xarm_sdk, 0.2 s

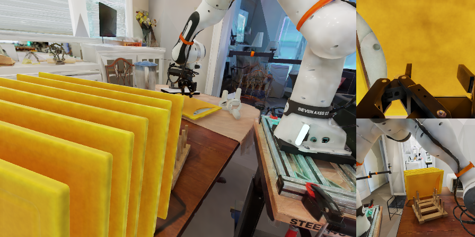R 508 -391 104, -8 -9 -99, 89 -46 -3, 66. Camera 258 657 420, 25 -88 -41, -95 -30 7
arm.set_servo_cartesian([507.6, -390.6, 104.3, -178.2, 6.7, 62.8])
arm.set_gripper_position(636)

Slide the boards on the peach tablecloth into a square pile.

arm.set_servo_cartesian([498.9, -427.8, 96.5, -179.6, 6.0, 63.3])
arm.set_gripper_position(641)
